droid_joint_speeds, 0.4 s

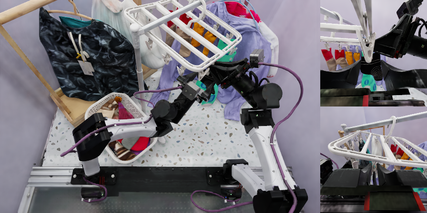R joints 2 53 52 27 -41 25, 291 -166 434, 65 69 32, 75 -65 -12, 16. L joints -66 103 70 65 -20 15, 278 -153 384, 64 -58 50, -66 -75 -4, 65. Camera -165 16 957, 49 -1 -87, 0 -100 1

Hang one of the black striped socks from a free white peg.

[0.00, 0.00, 0.00, 0.00, 0.00, 0.00, 1.00, 0.00, 0.00, 0.00, 0.00, 0.00, 0.00, 0.37]
